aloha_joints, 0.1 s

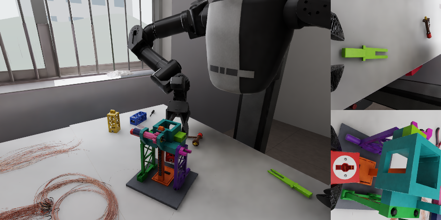R joints 111 -125 -60 -135 -75 6 -49, 310 -37 96, 55 44 -70, 62 -78 0, 44. L joints -10 74 -83 -49 32 -81 -48, 79 378 39, -16 -83 -53, -98 19 0, 36. Camera 712 435 479, -57 -73 -38, -79 61 1
[-0.183, 1.285, -1.445, -0.848, 0.550, -1.407, -0.845, 0.39, 1.943, -2.181, -1.053, -2.350, -1.306, 0.103, -0.859, 0.47]

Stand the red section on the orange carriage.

[-0.183, 1.285, -1.445, -0.848, 0.550, -1.407, -0.845, 0.39, 1.945, -2.223, -1.076, -2.332, -1.351, 0.099, -0.903, 0.31]
